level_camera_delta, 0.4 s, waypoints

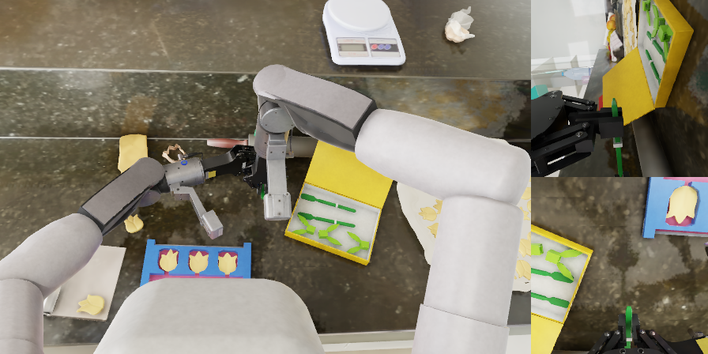R 63 756 490, -1 100 3, -100 0 -6, 6. L 61 760 584, 93 0 37, -2 100 5, 2. Camera 846, 7 82 57, 100 -9 0

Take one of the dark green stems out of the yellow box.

R500500500500500500518 L500500500500500500498
